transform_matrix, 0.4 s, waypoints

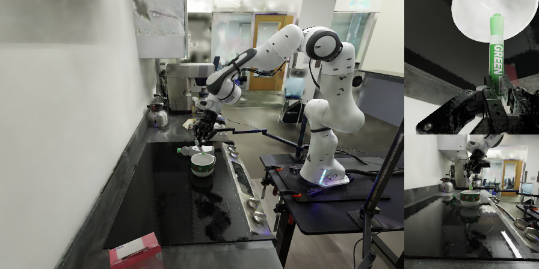R 595 -43 191, 37 50 -78, -80 60 1, 17. Camera 621 831 649, -4 -91 -42, -100 5 0
matrix: -0.475 -0.797 0.374 0.595 -0.621 0.604 0.499 -0.043 -0.624 0.005 -0.782 0.191; gripper: 0.017

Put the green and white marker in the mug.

matrix: -0.475 -0.799 0.368 0.590 -0.627 0.601 0.495 -0.048 -0.617 0.004 -0.787 0.121; gripper: 0.000
